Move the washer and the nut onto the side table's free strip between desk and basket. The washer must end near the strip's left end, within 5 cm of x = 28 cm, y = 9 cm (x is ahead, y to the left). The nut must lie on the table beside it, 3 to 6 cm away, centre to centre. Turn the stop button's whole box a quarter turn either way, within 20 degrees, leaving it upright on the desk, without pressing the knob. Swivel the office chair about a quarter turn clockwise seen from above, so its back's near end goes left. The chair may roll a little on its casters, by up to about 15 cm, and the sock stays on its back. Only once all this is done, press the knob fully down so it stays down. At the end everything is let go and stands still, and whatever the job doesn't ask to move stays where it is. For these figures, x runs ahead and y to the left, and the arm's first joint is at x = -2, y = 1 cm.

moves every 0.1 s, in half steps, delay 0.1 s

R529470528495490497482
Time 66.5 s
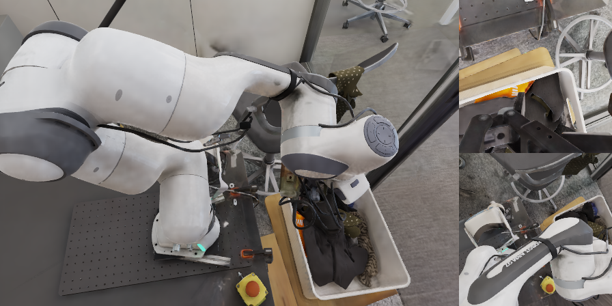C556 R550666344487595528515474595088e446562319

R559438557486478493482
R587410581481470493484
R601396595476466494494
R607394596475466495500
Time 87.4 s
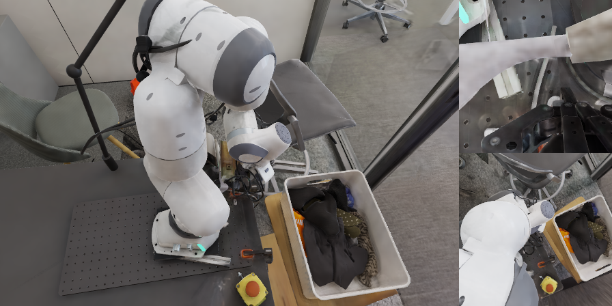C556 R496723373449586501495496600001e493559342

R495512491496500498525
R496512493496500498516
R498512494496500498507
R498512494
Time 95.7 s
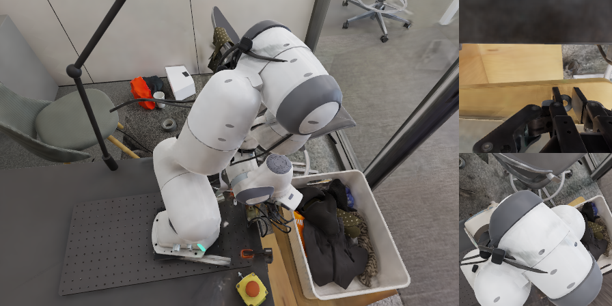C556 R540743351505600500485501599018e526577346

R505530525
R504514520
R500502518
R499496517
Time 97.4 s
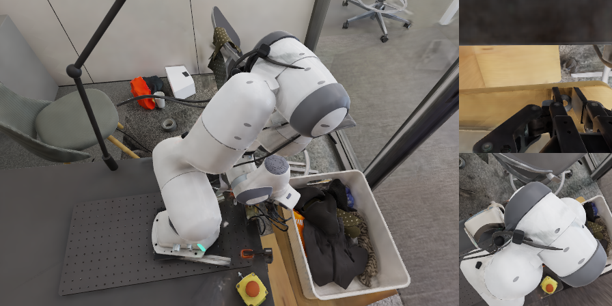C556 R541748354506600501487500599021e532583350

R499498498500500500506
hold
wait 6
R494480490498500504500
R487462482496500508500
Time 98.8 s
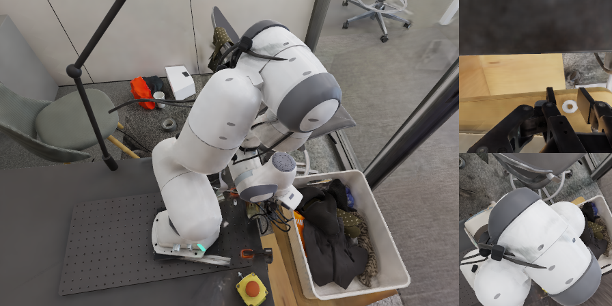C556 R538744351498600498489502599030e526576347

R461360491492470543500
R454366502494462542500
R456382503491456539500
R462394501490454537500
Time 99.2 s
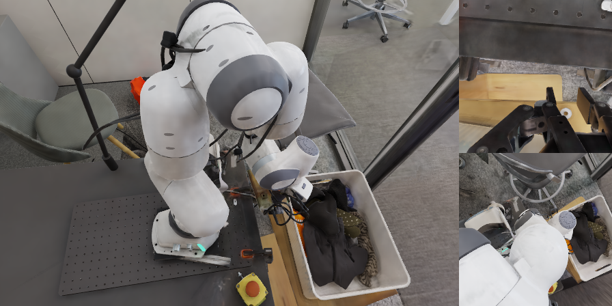C556 R532725348474596489474505596030e500560334

R466426503490448529493
R468454506492442522493
R465482508494438515494
R462500511495436512500
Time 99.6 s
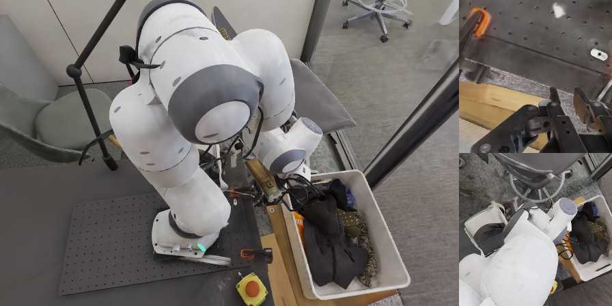C556 R525715348467591476451505587023e490557328

R459510511495434512500
R457514511495434512500
R458516509495432512500
R459518511496434511500
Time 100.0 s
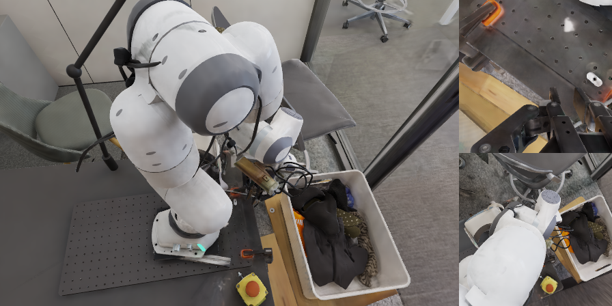C556 R520715350472589466429505570023e489557330

R461520512496434511500
R463524515499434511500
R460528515499438511500
R458530515498444510500
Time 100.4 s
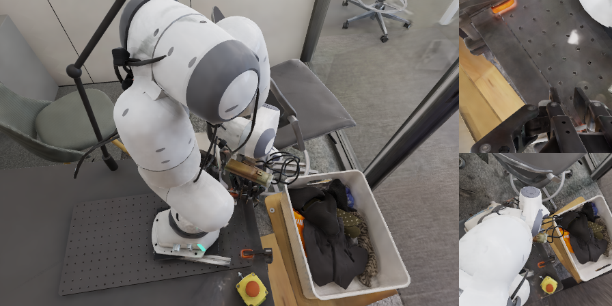C556 R513717350481587455410504544023e488557333

R464534510499462508500
R471536506501476507500
R484534506501488507500
R494532505500494506500
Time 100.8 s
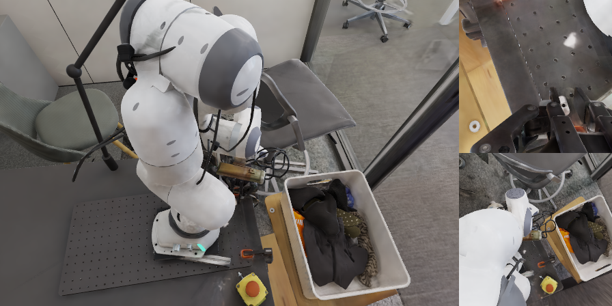C556 R507722351490587451403501523023e489558339

R501524507
R503518510
R508512512
R509508514
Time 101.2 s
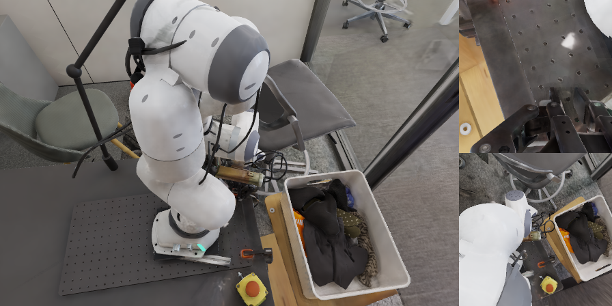C556 R505724350489586451402500521023e491559342

R512508514
R512506514
R509506511
R505506506
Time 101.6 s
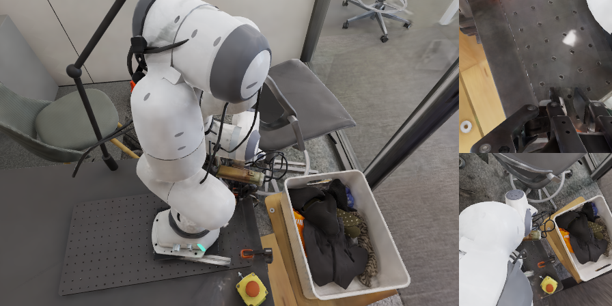C556 R506724351489586451402500521023e491559342

R503504503
hold
hold
hold
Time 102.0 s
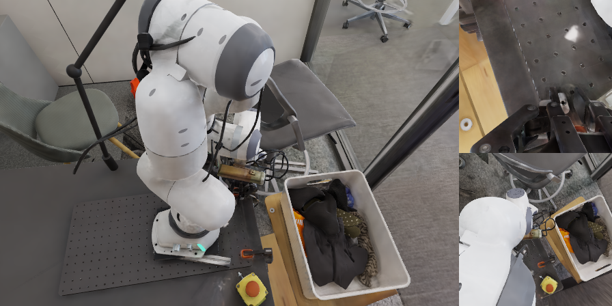C556 R506725352489586451402499521023e493560344

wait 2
R499500498
R500502500
R500504500
R500506497
R500508497
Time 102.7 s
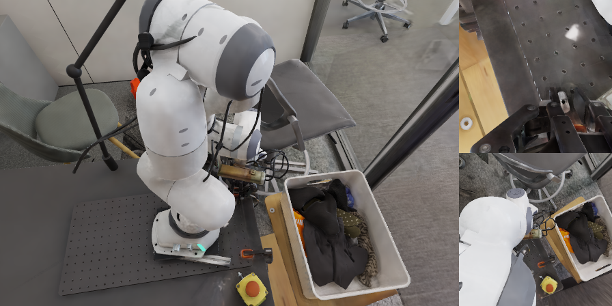C556 R507725352489586451402499521023e493560345

R499508496
R497508497
R499506498
R499506498
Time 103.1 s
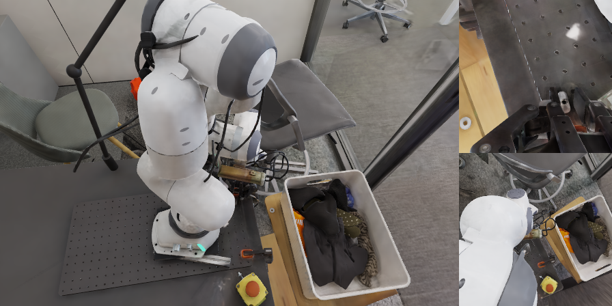C556 R507726352489586451402499521023e494560345

R500506497
R500506497
R502504499
hold
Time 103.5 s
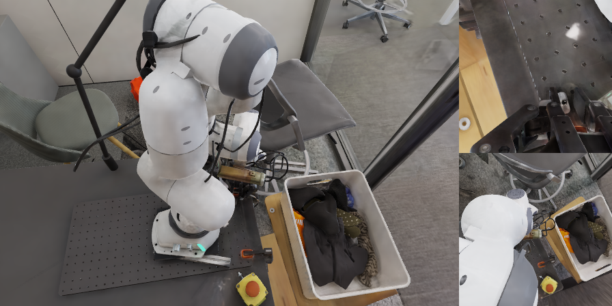C556 R506727352489586451402499521023e494561346

hold
hold
hold
R502502499
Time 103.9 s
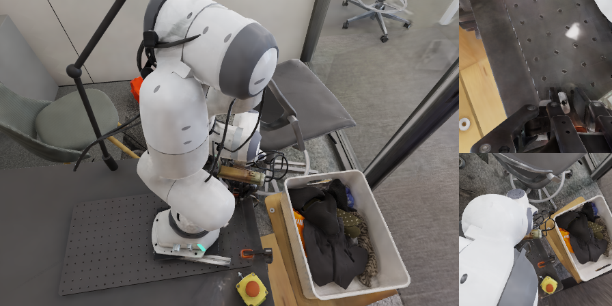C556 R506727352489586451402499521023e494561346

hold
R502502499
R502504499
R502504499
R502504499
R502504499
R502504499
R502504499
R502504499
R502504499
R500504497
R500504497
R500504497500500500477
R500504497500500500477
R499502498500500500479
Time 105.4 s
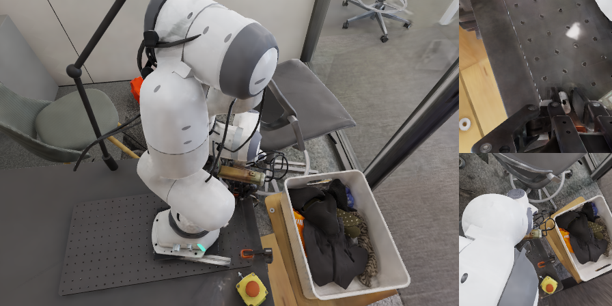C556 R507727352489586451402499521021e494561346

R499498498500500500488
R499492498500500500489e491496489
R499492498500500500489
R499492498500500500489
R499492498
R499492498
R499492498
R499492498
R499492498
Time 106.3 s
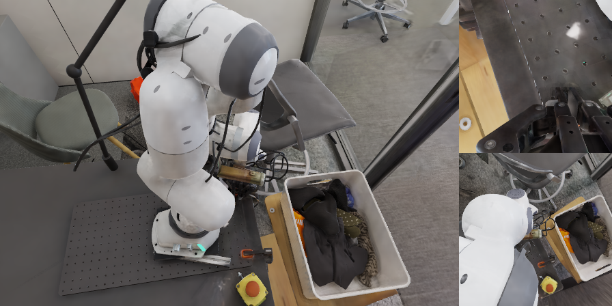C556 R507727352489586451402499521011e494561346

R497494497
R495496497
R495498497
R493500498
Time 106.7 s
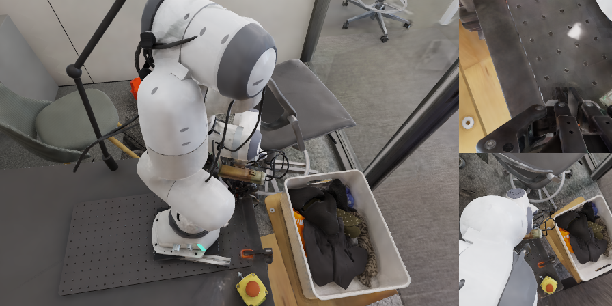C556 R507726352489586451402500521011e494560345

R493500498
R494500500
hold
hold
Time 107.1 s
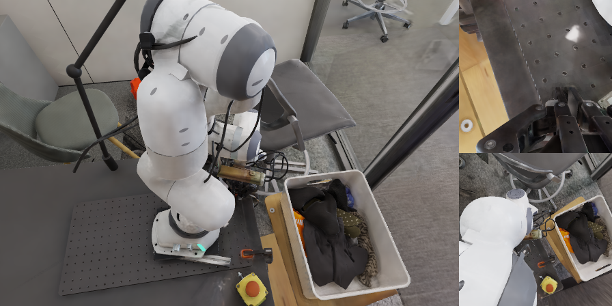C556 R507726352489586451402500522011e493560345

hold
hold
hold
hold
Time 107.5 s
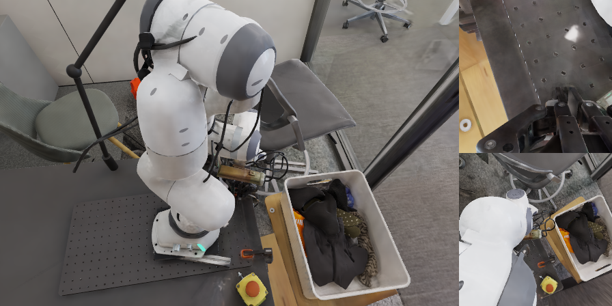C556 R506726352489586451402499521011e493560345

R504482502
R504462502
R536450506502502499490
R566444510503504497490
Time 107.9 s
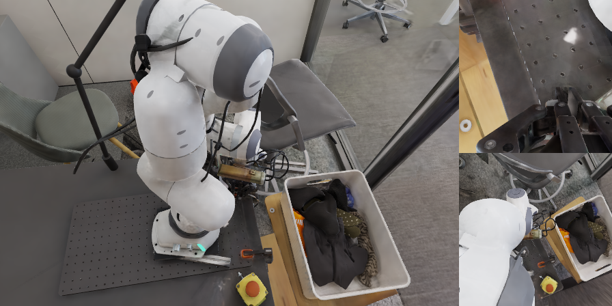C556 R506725352488586450402499521011e492560344

R571454503503520497490
R569466494503536497490
R554480486503546497490
R544488481502552496490
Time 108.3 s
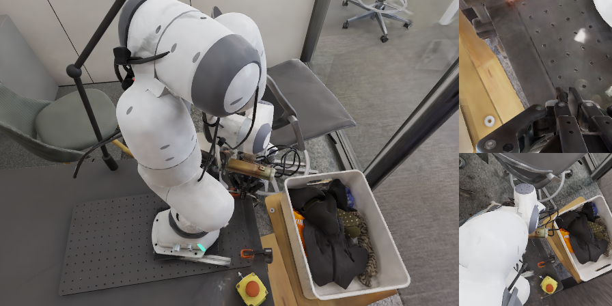C556 R513717353486587453404500528011e488557335

R537492482502554496490
R536492480500556494490
R537492482500556494490
R537492482499558493490
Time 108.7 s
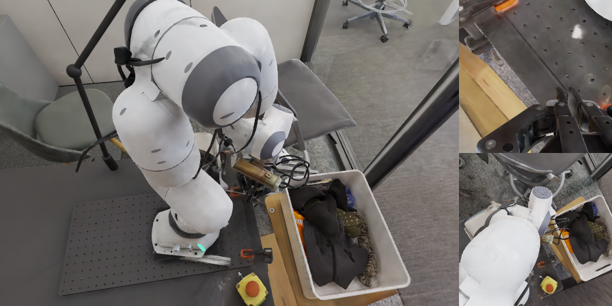C556 R518716350475588461415499553011e489557332

R537490482499558493490
R536490480499560493490
R537490479499560493490
R536490477499560493490
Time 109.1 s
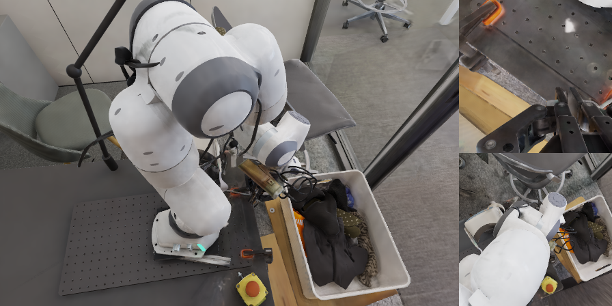C556 R521715348467590470432499573011e489557329

R536490477498560494490
R536490477498560494490
R540502479501558492490
R544512478501558489490
